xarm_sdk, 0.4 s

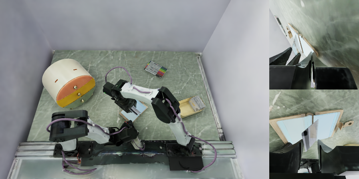R 236 -15 46, 18 -20 -96, 72 -64 27, 33. L 155 -9 15, 58 -53 -62, -46 42 -79, 0. Camera -180 10 948, 52 -4 -85, -1 -100 4
right.set_servo_cartesian([236.1, -14.6, 46.2, 164.2, 1.4, 47.8])
right.set_gripper_position(319)
left.set_servo_cartesian([154.7, -9.4, 14.8, -128.3, 0.2, -132.2])
left.set_gripper_position(0)

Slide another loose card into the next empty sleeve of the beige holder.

right.set_servo_cartesian([230.4, -10.1, 32.2, 165.0, 1.2, 47.4])
right.set_gripper_position(327)
left.set_servo_cartesian([152.4, -3.0, 6.2, -130.8, 0.6, -132.4])
